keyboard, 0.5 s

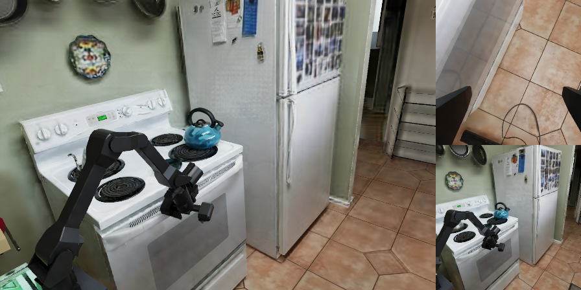R -145 627 834, 10 92 38, 95 2 -31, 86. Camera 536, -3 38 93, 100 7 0

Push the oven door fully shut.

> a7 r1 w7
